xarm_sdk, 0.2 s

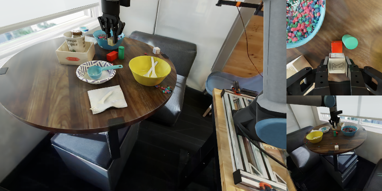R 710 -82 103, 0 0 -100, -99 17 0, 27. Camera 379 510 357, 17 -73 -67, -94 -32 11
arm.set_servo_cartesian([709.6, -82.3, 103.0, -180.0, 0.0, -99.6])
arm.set_gripper_position(273)

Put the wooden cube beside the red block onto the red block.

arm.set_servo_cartesian([709.2, -78.2, 105.1, -179.7, 0.0, -99.6])
arm.set_gripper_position(0)
